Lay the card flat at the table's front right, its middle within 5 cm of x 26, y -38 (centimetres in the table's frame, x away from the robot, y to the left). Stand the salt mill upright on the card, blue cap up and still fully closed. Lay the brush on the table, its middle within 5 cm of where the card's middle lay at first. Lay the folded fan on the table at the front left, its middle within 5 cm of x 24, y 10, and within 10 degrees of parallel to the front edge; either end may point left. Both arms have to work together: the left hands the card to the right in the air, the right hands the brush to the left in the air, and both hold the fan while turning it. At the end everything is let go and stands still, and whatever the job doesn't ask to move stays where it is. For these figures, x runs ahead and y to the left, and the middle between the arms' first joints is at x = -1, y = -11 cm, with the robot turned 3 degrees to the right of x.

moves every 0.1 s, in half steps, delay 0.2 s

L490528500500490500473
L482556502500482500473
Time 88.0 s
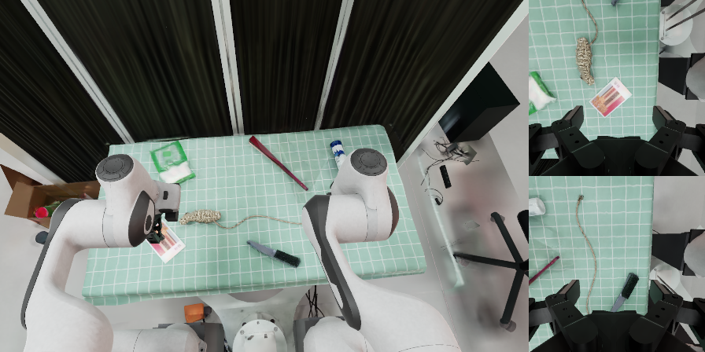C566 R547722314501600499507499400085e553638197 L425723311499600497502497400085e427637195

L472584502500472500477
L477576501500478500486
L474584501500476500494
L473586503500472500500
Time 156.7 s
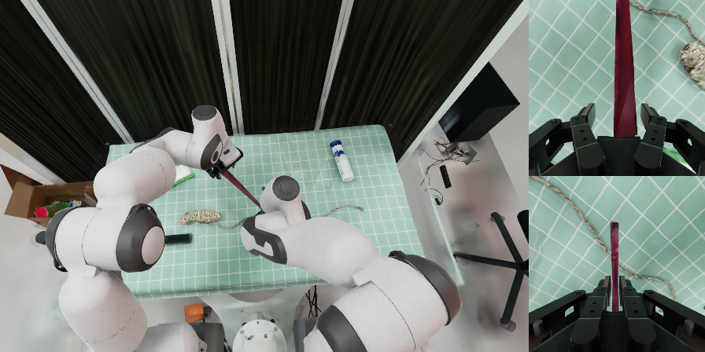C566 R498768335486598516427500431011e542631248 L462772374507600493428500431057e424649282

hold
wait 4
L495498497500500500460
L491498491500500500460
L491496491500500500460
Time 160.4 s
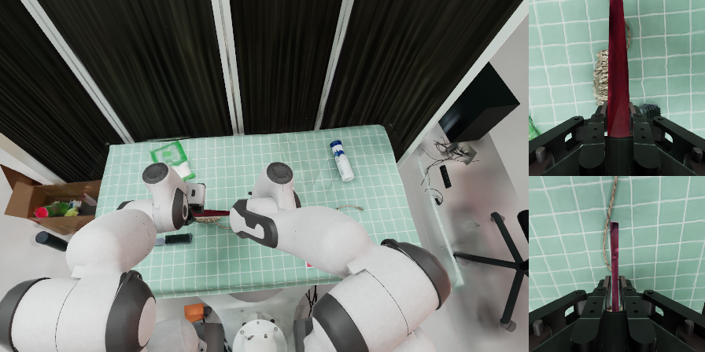C566 R488768333479598501498501400011e540633253 L435772333509600499499499400022e428632247

R496502499498488499490 L496494478501490498490
R496502499498488499490 L495494479501490498490
R496502499498490499490 L497494480501490498490
R498502499500492497490 L499494487501494498490
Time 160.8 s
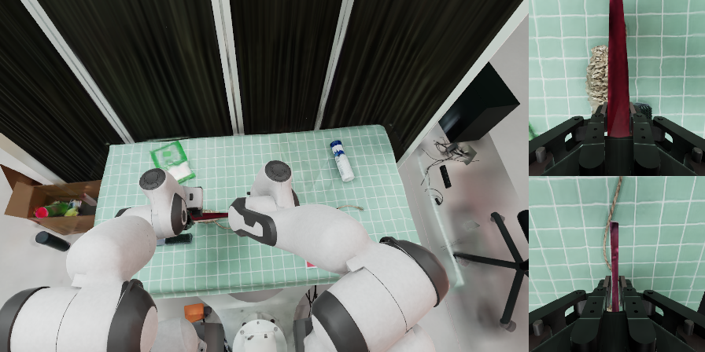C566 R487768333478598499505500400011e540633254 L434772329509600500505499400022e429631244

L500494493
L502494497
R504502501 L503496500
R506502502 L504496501
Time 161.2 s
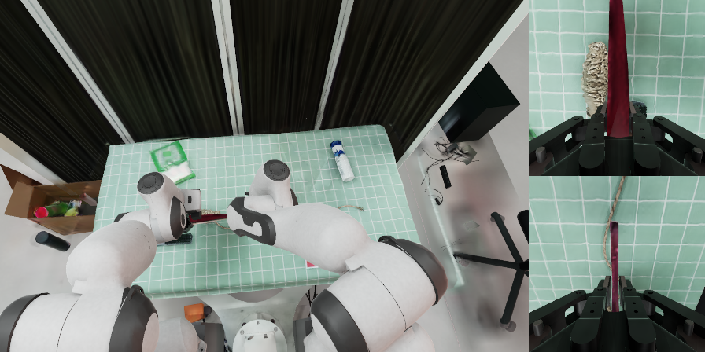C566 R486768333478598499508501400011e540633254 L433772327509600500509500400022e430631242

R506502502 L504496501
R507502500 L504496501
R506502499 L504496501
R507504497 L504496501
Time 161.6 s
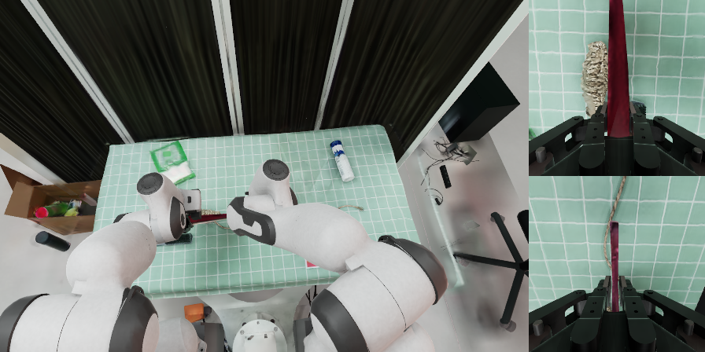C566 R486768333479598499509501400011e540633254 L433772327509600501510500400022e430631242

R505504496 L502496501
R502504497
R501502496
hold
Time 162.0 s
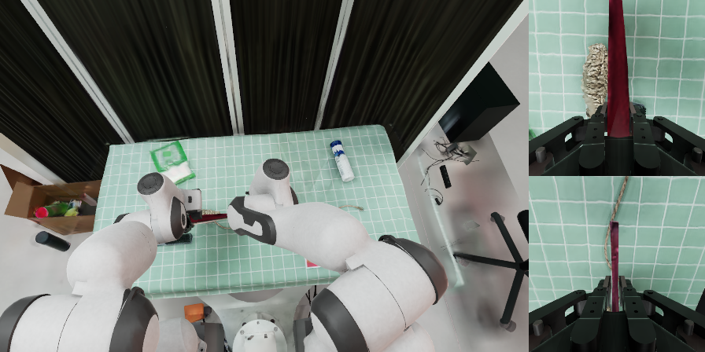C566 R487768334479598498510500400011e540633254 L433772327510600501510500400022e430631241

hold
hold
L501500498499500502527
L501500498499500502527
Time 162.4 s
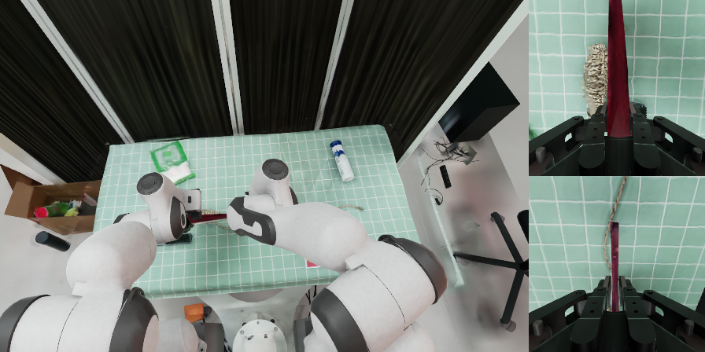C566 R486768333480598498509500400011e540633254 L433772327510600501509500400022e430631241

L501500498499500502527
L501502498497498500519
R493494500 L502504497497498500510
R492494501 L503504500
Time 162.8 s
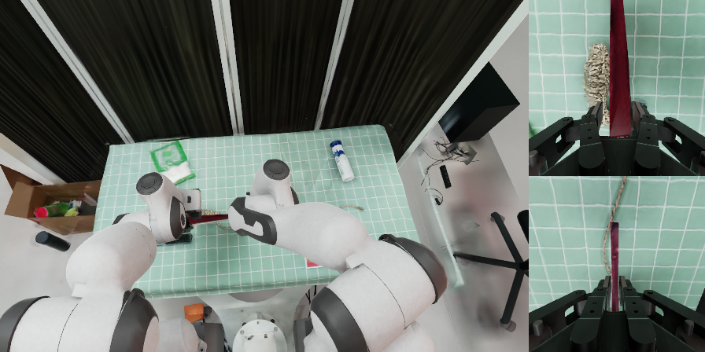C566 R488769333480598498509500400011e540633255 L433771327509600502508501400043e431630241

R492492501 L503504500
R492492501
R492494501 L502502501
R494494501 L503502502
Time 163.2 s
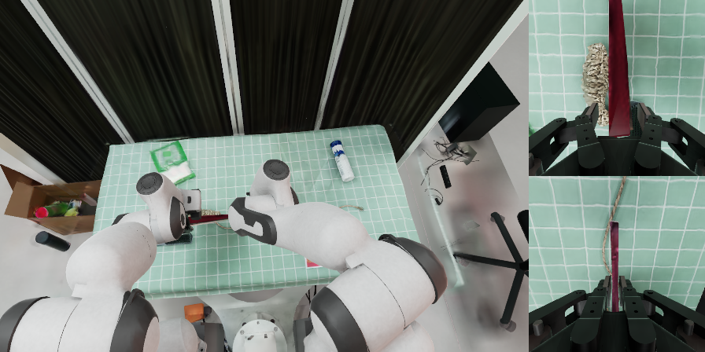C566 R487769333480598498509499400011e540633255 L433771327509600501508500400049e431630241

R496494502 L503502502
R499496502 L503502502
R499496502 L503502502
L489476502
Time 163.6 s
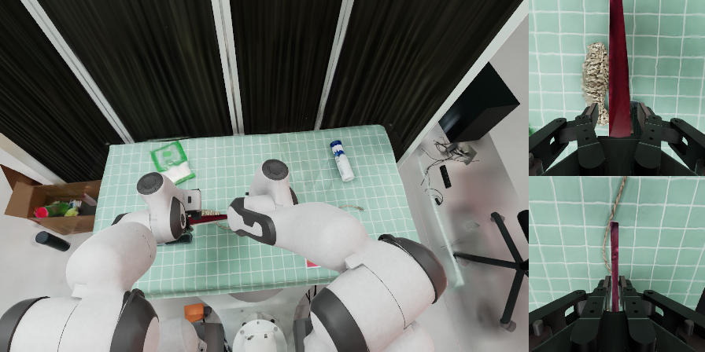C566 R487769333480598498510500400011e540633255 L433771327509600501509500400049e431630240

L474450501
L465434504
R483504476 L447426506
R463508452 L436426503
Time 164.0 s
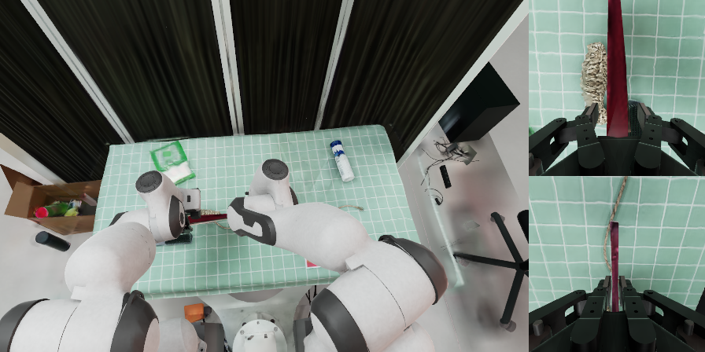C566 R487768333480598498509500400011e540633254 L432769327509600499510498400049e431630239

R451512431 L430432502
R447514420 L422442503
R448514418 L416450504503506500500
R453514422 L413458504503506500500
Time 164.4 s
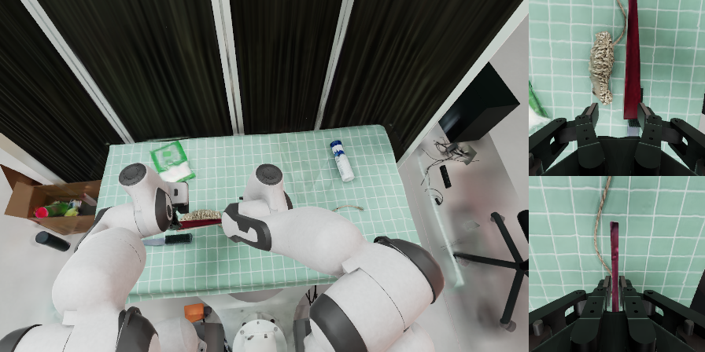C566 R481769327479598497509499400011e539633253 L424760328509600500511499401049e432630232

R454512423 L411462508501506498500
R453512425 L411462508
R455512426 L413462509501506498500
R455516429 L410462512501506498500
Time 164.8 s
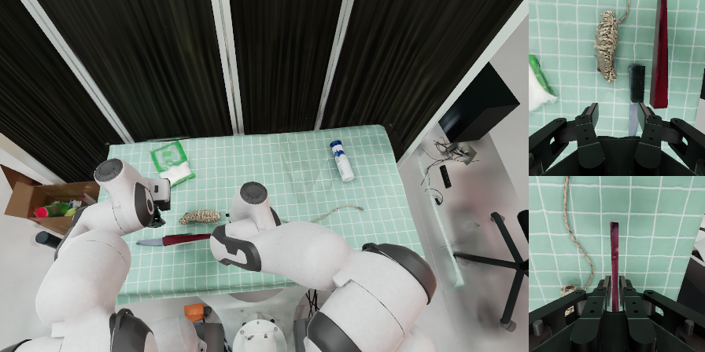C566 R471771315480598496510498400011e537633250 L412754328509600500511499401049e431630230

R457518433 L407464513501506498500
R463518442 L413468512501506498500
R466528448 L439480510501506496500
R466538451 L466492510501506496500
